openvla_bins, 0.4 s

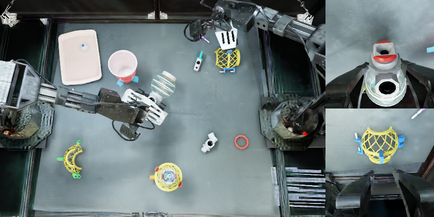R 229 -228 907, 25 24 94, -5 -96 26, 28. L -31 -28 922, 24 -16 96, -84 -53 12, 46. Camera 934, 1 -27 -96

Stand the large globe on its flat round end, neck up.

128 128 128 128 128 128 116 127 128 128 129 128 128 1
